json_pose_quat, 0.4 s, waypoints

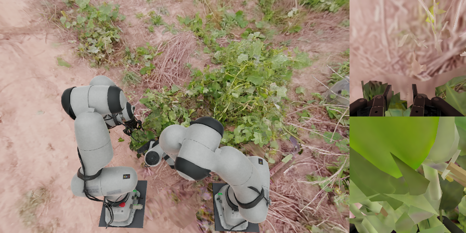R 251 148 48, 34 5 -94, 62 -77 18, 46. L 405 294 40, -26 -21 -94, 66 -75 -1, 37. Camera -151 31 1277, 50 0 -87, 3 -100 2
{"right": {"position": [0.251, 0.148, 0.048], "rotation": [0.035, 0.924, 0.340, 0.173], "gripper": 0.046}, "left": {"position": [0.405, 0.294, 0.040], "rotation": [0.054, 0.922, 0.347, -0.163], "gripper": 0.037}}

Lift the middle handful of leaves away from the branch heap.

{"right": {"position": [0.250, 0.146, 0.050], "rotation": [0.035, 0.925, 0.339, 0.169]}, "left": {"position": [0.404, 0.287, 0.044], "rotation": [0.065, 0.916, 0.359, -0.166]}}
